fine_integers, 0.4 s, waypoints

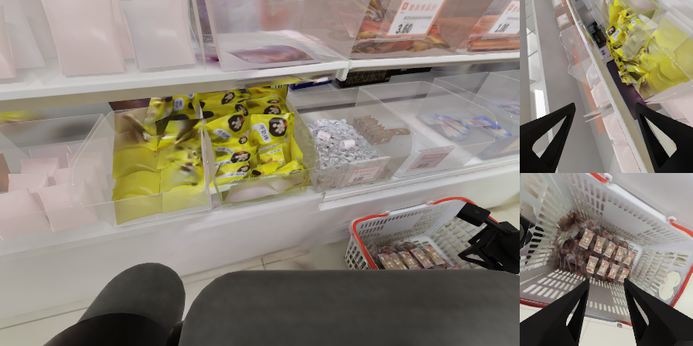R 271 -481 311, 31 5 -95, 59 -80 14, 53. L 188 353 692, 86 -50 -10, 15 44 -89, 89. Base. Camera 65 59 813, 70 0 -72, 0 -100 0
27135,-48065,31103,28931,9814,4818,5265,18798,35265,69236,-5114,17537,-12012,8905,0,0,0

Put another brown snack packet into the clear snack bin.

23937,-47470,15538,31062,5065,3027,5318,18797,35266,69266,-5122,17536,-12016,8905,0,0,2
